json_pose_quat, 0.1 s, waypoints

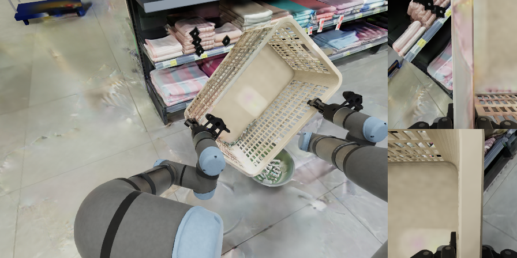R 674 -429 474, 89 23 -40, -9 -77 -64, 19. L 534 104 472, 90 21 -38, -9 -76 -64, 21. Camera -69 71 1107, 66 5 -75, 6 -100 -1
{"right": {"position": [0.674, -0.429, 0.474], "rotation": [0.267, -0.810, 0.212, -0.477], "gripper": 0.019}, "left": {"position": [0.534, 0.104, 0.472], "rotation": [0.266, -0.802, 0.218, -0.489], "gripper": 0.021}}

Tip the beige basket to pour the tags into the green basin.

{"right": {"position": [0.669, -0.452, 0.478], "rotation": [0.275, -0.784, 0.221, -0.510], "gripper": 0.000}, "left": {"position": [0.550, 0.086, 0.477], "rotation": [0.271, -0.776, 0.225, -0.523], "gripper": 0.000}}
